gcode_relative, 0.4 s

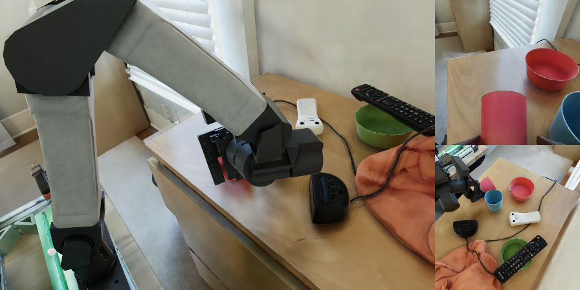R 315 36 41, 23 88 -41, 97 -23 5, 74. Camera 97 -365 460, 33 71 -63, 84 -53 -16

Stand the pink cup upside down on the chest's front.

G91 G1 X0.1 Y0.7 Z-0.2 A0.0 B0.0 C0.0 S73.9
